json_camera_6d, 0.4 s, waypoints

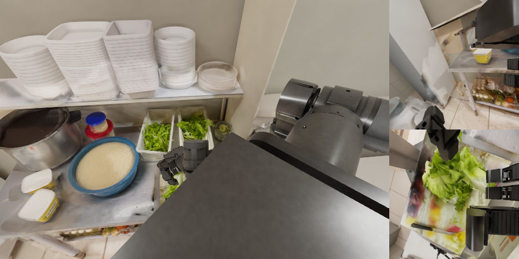R -77 208 827, 13 92 36, -11 38 -92, 64, tips -58 -55 144, -76 -127 142, -52 -147 140, -6 -90 64. L -591 531 456, -83 15 53, 35 -60 71, 129, tips -62 47 147, -94 191 126, -74 219 119, -11 105 32. Base. Head -48 48. Camera 893, 1 -68 -73
{"right": {"position": [-0.077, 0.208, 0.827], "rotation": [0.985, -0.082, -0.151, -0.110, 0.379, -0.919], "gripper": 0.064, "thumb": [-0.058, -0.055, 0.144], "index": [-0.076, -0.127, 0.142], "middle": [-0.052, -0.147, 0.140], "ring": [-0.006, -0.090, 0.064]}, "left": {"position": [-0.591, 0.531, 0.456], "rotation": [-0.427, -0.784, -0.451, 0.353, -0.604, 0.715], "gripper": 0.129, "thumb": [-0.062, 0.047, 0.147], "index": [-0.094, 0.191, 0.126], "middle": [-0.074, 0.219, 0.119], "ring": [-0.011, 0.105, 0.032]}, "base": [0.000, 0.000, 0.000], "head": [-0.838, 0.839]}

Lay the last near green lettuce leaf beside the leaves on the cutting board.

{"right": {"position": [-0.077, 0.192, 0.809], "rotation": [0.985, -0.083, -0.151, -0.109, 0.379, -0.919], "gripper": 0.066, "thumb": [-0.058, -0.055, 0.143], "index": [-0.076, -0.127, 0.142], "middle": [-0.052, -0.146, 0.140], "ring": [-0.006, -0.090, 0.064]}, "left": {"position": [-0.591, 0.530, 0.456], "rotation": [-0.427, -0.783, -0.453, 0.352, -0.605, 0.714], "gripper": 0.129, "thumb": [-0.062, 0.047, 0.147], "index": [-0.095, 0.192, 0.126], "middle": [-0.074, 0.219, 0.119], "ring": [-0.011, 0.105, 0.032]}, "base": [0.000, 0.000, 0.000], "head": [-0.835, 0.837]}
